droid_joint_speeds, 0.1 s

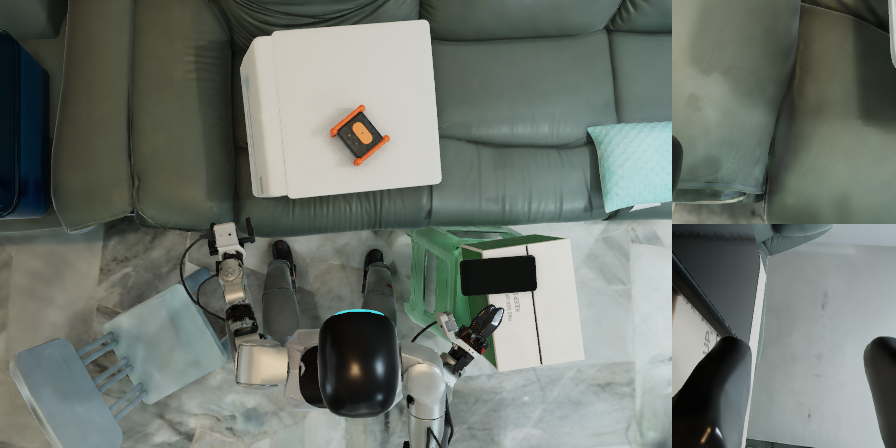R joints 60 -12 -10 -34 -52 16 -39, 59 -320 837, 80 -60 -9, 9 -4 100, 39. L joints -6 8 14 26 -9 6 -6, 213 280 630, 71 18 -68, 19 -98 -7, 78. Camera 274 24 1900, -4 0 -100, 4 -100 0

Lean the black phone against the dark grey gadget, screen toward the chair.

[-0.22, -0.01, 0.19, 0.49, -0.19, -0.19, -0.41, 0.49, 0.00, 0.00, 0.00, 0.00, 0.00, 0.00, 0.00, 0.00]
